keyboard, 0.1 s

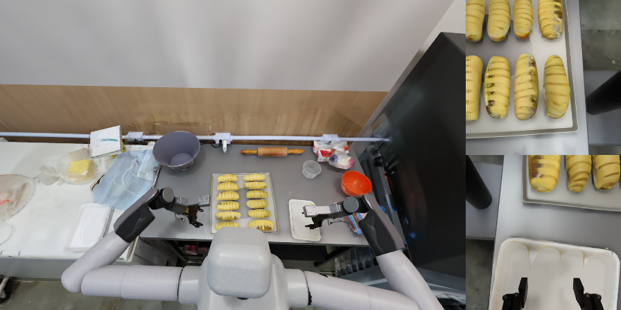R 355 923 341, -43 90 12, -3 -14 99, 54. L -155 922 350, 45 89 5, 3 4 -100, 61. Camera 1018, 0 78 62, 100 0 0

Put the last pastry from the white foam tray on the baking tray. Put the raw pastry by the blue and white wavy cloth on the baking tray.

R> x1 L> d1 x1
